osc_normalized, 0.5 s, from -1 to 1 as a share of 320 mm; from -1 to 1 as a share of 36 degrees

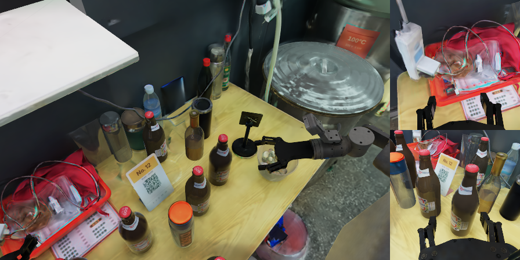R 317 -257 197, 71 65 -25, 69 -72 10, 72. L 565 341 209, 78 -21 -59, -25 -97 1, 72. Camera 168 163 798, 45 -46 -77, -72 -70 0

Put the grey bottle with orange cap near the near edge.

[-0.031, 0.433, 0.018, -0.012, 0.159, 0.183, -1.00, 0.000, 0.000, 0.000, 0.000, 0.000, 0.000, -1.00]
